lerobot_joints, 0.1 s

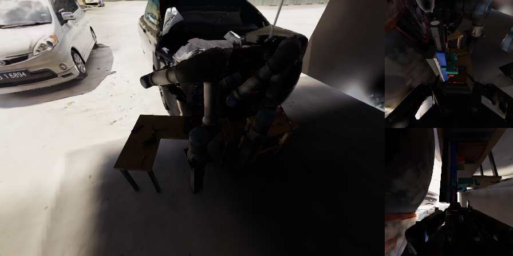R joints -51 -95 -142 24 113 -198, 413 54 815, 35 80 -49, -92 38 -3, 14. L joints -61 -96 -108 -103 61 147, 427 190 786, -22 -68 -70, -95 32 -1, 72. Camera -509 482 1448, 66 -24 -71, -35 -94 0
{"right_j1.pos": -50.6, "right_j2.pos": -94.9, "right_j3.pos": -141.7, "right_j4.pos": 24.0, "right_j5.pos": 113.0, "right_j6.pos": -197.6, "right_grip.pos": 16, "left_j1.pos": -60.8, "left_j2.pos": -96.1, "left_j3.pos": -107.6, "left_j4.pos": -103.5, "left_j5.pos": 61.0, "left_j6.pos": 147.0, "left_grip.pos": 82}

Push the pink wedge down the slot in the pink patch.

{"right_j1.pos": -50.8, "right_j2.pos": -95.0, "right_j3.pos": -141.7, "right_j4.pos": 23.9, "right_j5.pos": 113.4, "right_j6.pos": -197.5, "right_grip.pos": 0, "left_j1.pos": -60.8, "left_j2.pos": -96.1, "left_j3.pos": -107.6, "left_j4.pos": -103.5, "left_j5.pos": 61.0, "left_j6.pos": 147.0, "left_grip.pos": 82}
